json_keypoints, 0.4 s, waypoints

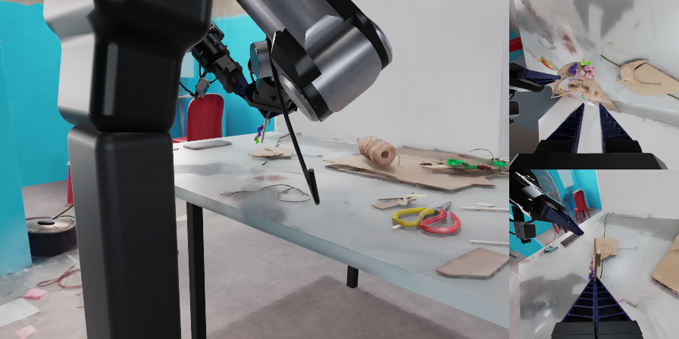R 349 35 143, 52 74 -42, 74 -64 -22, 3. L 405 153 170, 21 -67 -71, 55 69 -48, 31. Camera -375 -754 248, 64 74 -22, 76 -65 0
{"right": {"points": [286.6, -54.8, 193.6, 340.2, 41.9, 145.4, 357.1, 27.3, 140.4]}, "left": {"points": [379.4, 233.1, 255.2, 418.7, 170.3, 157.4, 390.8, 135.2, 182.1]}}

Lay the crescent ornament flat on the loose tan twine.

{"right": {"points": [287.3, -54.9, 192.4, 342.9, 40.9, 145.1, 356.6, 27.8, 138.8]}, "left": {"points": [378.5, 231.4, 252.3, 416.4, 169.3, 153.4, 393.3, 131.9, 181.8]}}
